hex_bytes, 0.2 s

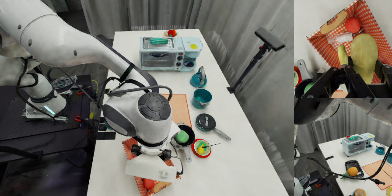R 9 588 157, -1 100 -4, -99 -1 16, 40. Camera 793, -1 79 62, 100 1 0

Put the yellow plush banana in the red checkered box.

8477E18038007FC7B9FBB
